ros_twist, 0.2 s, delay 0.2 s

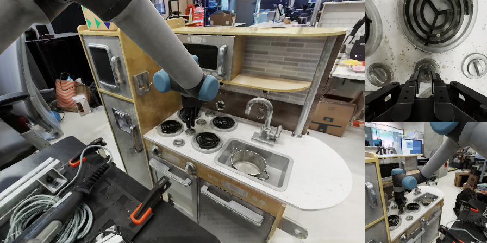R 735 90 110, 0 0 -100, -100 3 0, 18. Camera 195 -331 571, 63 55 -54, 63 -78 -5

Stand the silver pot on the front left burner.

twist: {linear: {x: -0.032, y: -0.012, z: 0.046}, angular: {x: 0.00, y: 0.00, z: 0.00}}
gripper: {position: 0.018}
